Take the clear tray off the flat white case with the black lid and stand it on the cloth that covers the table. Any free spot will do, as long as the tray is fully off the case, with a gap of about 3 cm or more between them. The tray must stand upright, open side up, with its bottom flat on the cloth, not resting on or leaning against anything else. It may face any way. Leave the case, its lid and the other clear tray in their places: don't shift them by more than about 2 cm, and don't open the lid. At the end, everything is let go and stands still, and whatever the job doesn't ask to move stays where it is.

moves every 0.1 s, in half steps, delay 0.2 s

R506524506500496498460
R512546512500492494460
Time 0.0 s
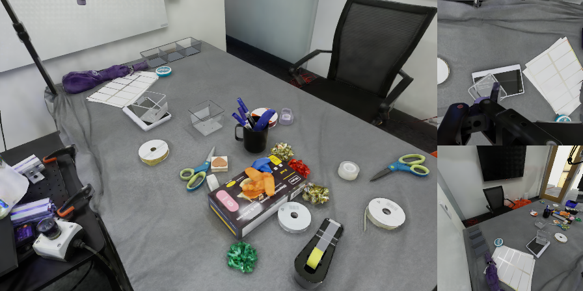C544 R399550448473596506449480584088e341480352

R519572521498486490460
R525590525498480488470
R525586521497478486480
R525588521497476484490
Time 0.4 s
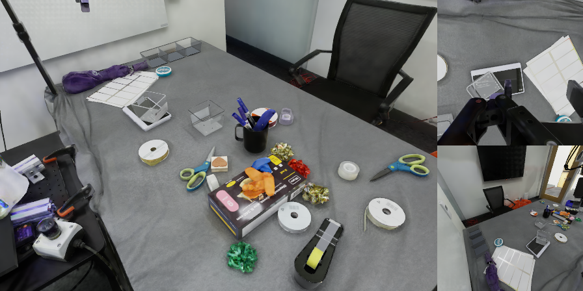C544 R400556450474596506446481582060e342480353

R525588521497474482500
R525586521499472482500
R525588521499470482500
R525590519497470480500
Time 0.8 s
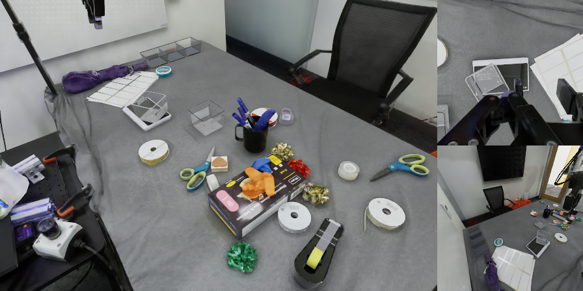C544 R404571454481598502436486576044e346480358

R525588519497470480500
R523590519497468480500
R523592519497468480500
R523590517499468480500
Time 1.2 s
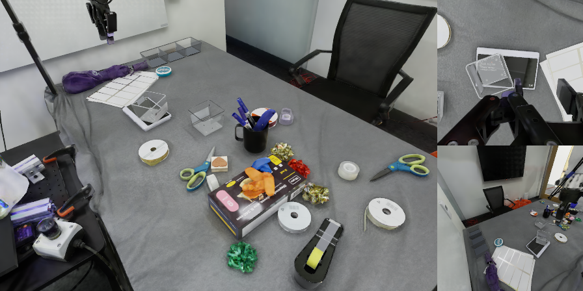C544 R407583456488599499427492568044e349481362

R521592517499470480500
R521592515499470482500
R519590515499470482500
R520592513499472484500
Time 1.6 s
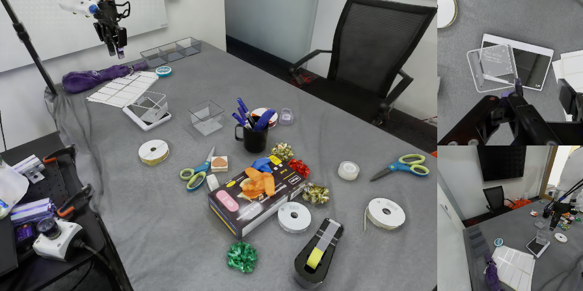C544 R410597458497600497418499557044e354482368

R518592513499474484500
R516582511499478486500
R514572511498482490500
R512560508498488492500
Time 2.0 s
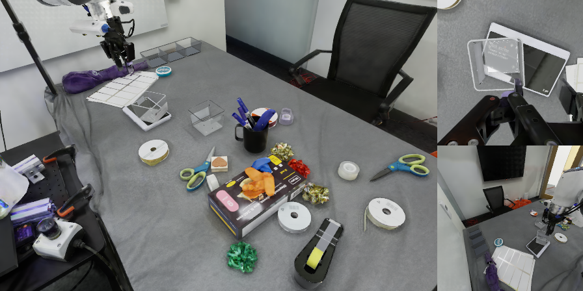C544 R413613459505600496411507546044e359484374

R510550508500490494500
R510540506500494494500
R510526504500496494500
R510520504500498494500
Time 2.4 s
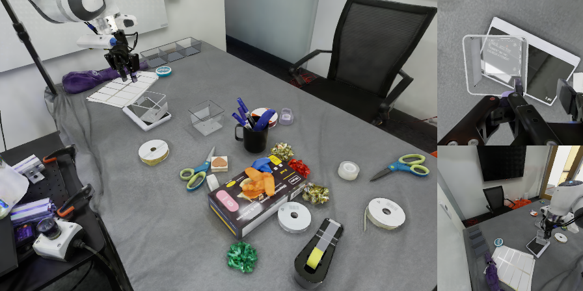C544 R413620460507600495409508541044e363486378

R510516504
R510518504
R510518502
R510520502
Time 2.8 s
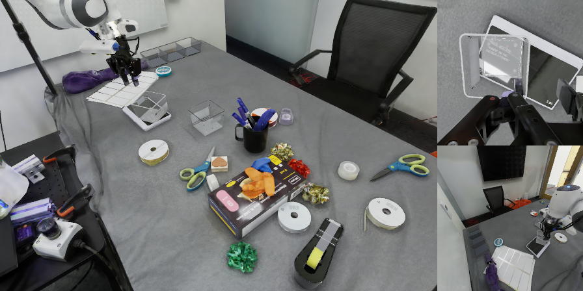C544 R414624460507600495408509539044e365487380

R508520502
R508514502
R506508504
R506504504
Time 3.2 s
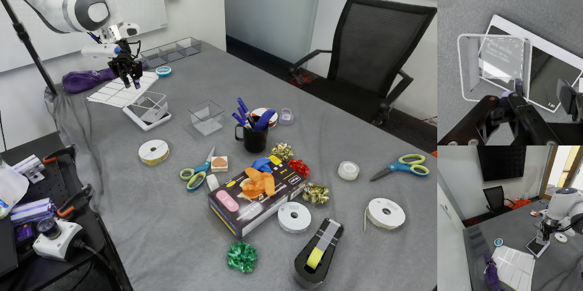C544 R414627460507600495408509539044e366488381

R506500504
R506498504
R506498504
R506500502
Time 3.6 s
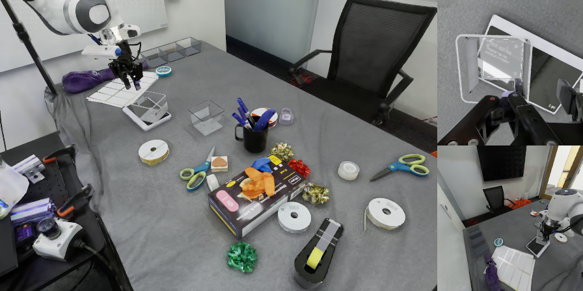C544 R414628460508600495409509539044e367489382

hold
hold
hold
hold
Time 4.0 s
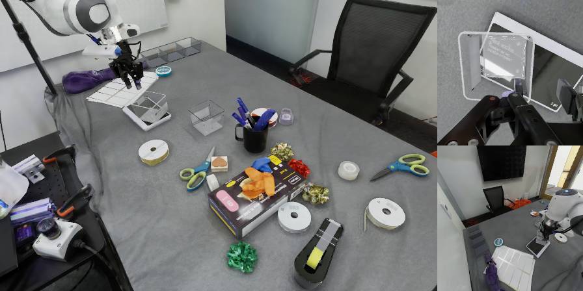C544 R415628461509599496409510540044e366489382

hold
R502520494
R504540488
R502540488
R502544490
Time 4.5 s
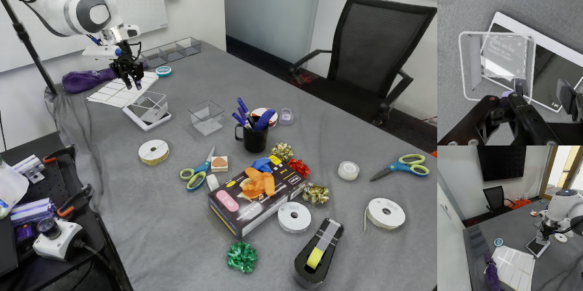C544 R415629460510599496409511540044e367489383

R502540494
R504536496
R504532498
R504524498
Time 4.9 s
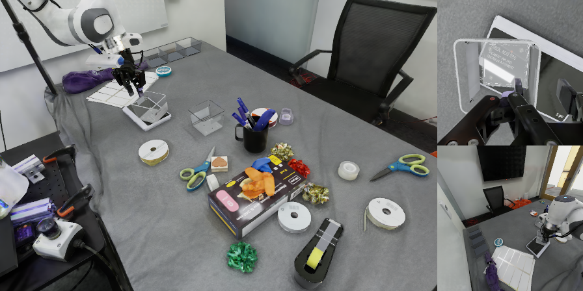C544 R416635458510599496409511539044e369491385

R502520500
R502518502
R504518502
R504518502
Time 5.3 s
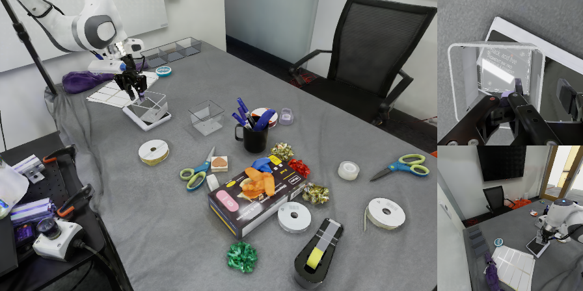C544 R416639458510599496409510539044e372493387

R504516502
R504510502
R504506504
R504502504
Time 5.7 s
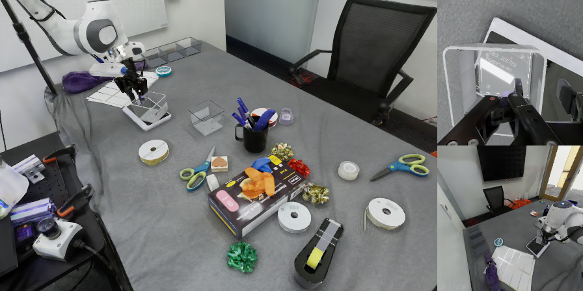C544 R416642457509599496409510539044e372494388

R504500506
R504498506
R504498504
R506498504
R506498504
R504500504
hold
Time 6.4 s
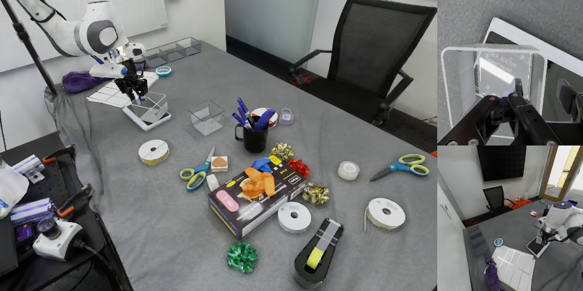C544 R416642458510599496409510540044e373494389

hold
hold
hold
hold
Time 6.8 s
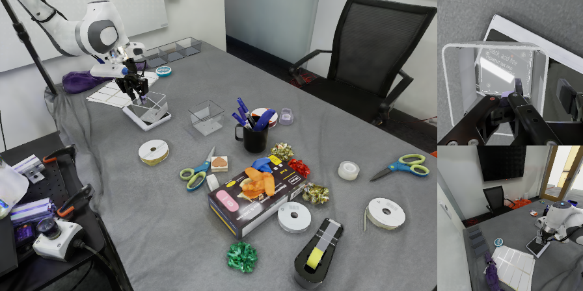C544 R416642458510599496409510540044e373494389

hold
hold
R500498498500502500460
R500498498500502500460
R500498498500502500460
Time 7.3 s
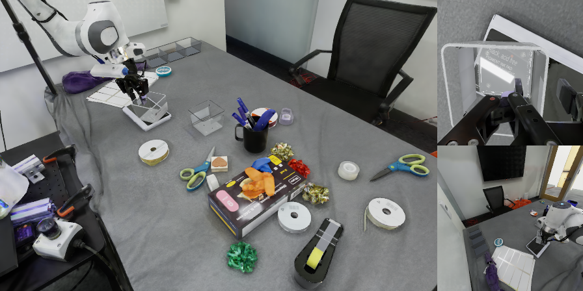C544 R416643458510599496409510540043e373494389

R500498498500500500468
R500498498500500500478
R500498498500500500488
hold
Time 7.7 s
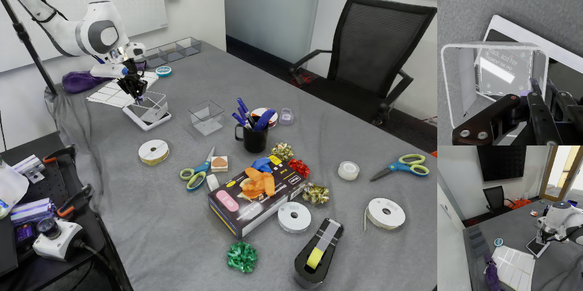C544 R416643458510599496409510540004e373494389

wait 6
R500480500
R502462502
R512440510
R517424519
R513440519
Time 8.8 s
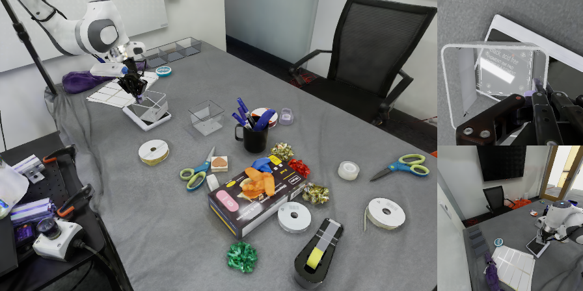C544 R418640458511599496409511540004e372493388

R503460514
R496484506
R492496502500498506496
R492500502500498506496
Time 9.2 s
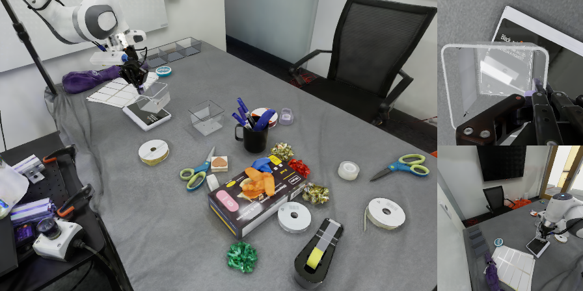C544 R420632460512599496410513541004e370491386

R492500502502498506496
R496498504
hold
hold
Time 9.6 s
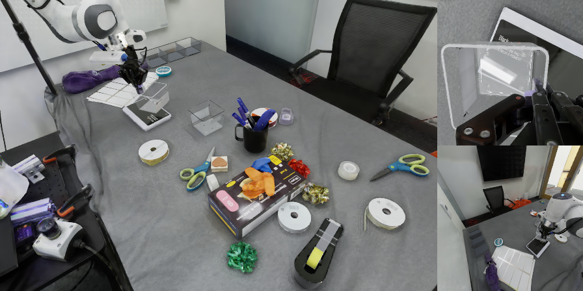C544 R419632460511599496409512541004e370491385

hold
hold
hold
hold
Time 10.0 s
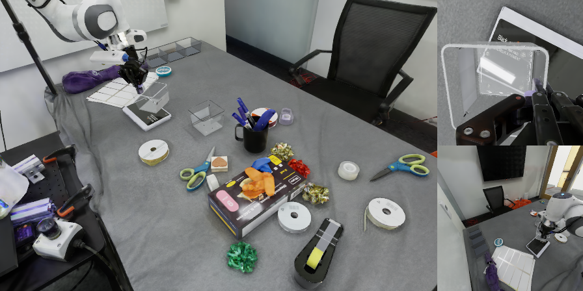C544 R419632461510599496409510540004e370491385

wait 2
R517498517
R537496535
R556494554
R570500569
R572508569
R573516573
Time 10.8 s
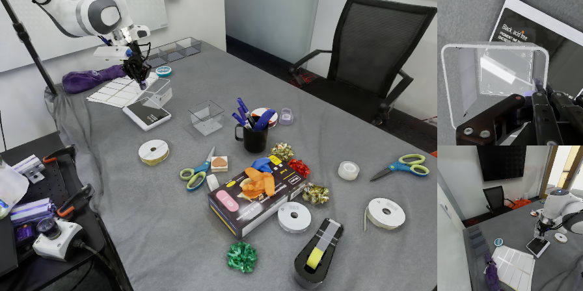C544 R425629466510599497409511540004e372493387

R575520575
R577520577
R581524579
R583530579
